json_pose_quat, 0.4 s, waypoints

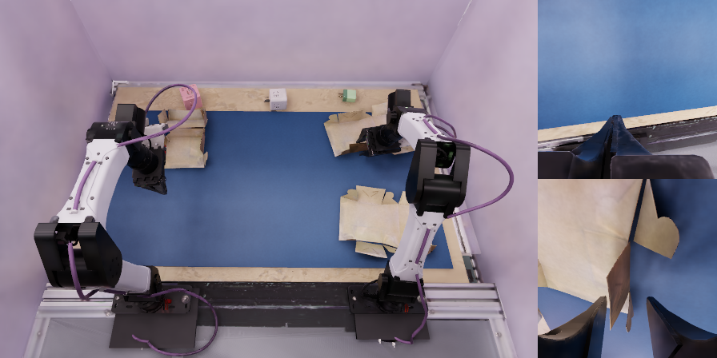R 457 -295 46, 32 7 -94, -93 -18 -33, 36. L 251 276 160, 19 -17 -97, 0 -98 17, 0. Camera -163 6 959, 48 0 -88, 0 -100 0
{"right": {"position": [0.457, -0.295, 0.046], "rotation": [0.131, -0.761, 0.627, -0.102], "gripper": 0.036}, "left": {"position": [0.251, 0.276, 0.160], "rotation": [0.087, 0.992, 0.007, 0.096], "gripper": 0.000}}

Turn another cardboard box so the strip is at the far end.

{"right": {"position": [0.458, -0.298, 0.035], "rotation": [0.130, -0.762, 0.627, -0.101], "gripper": 0.037}}
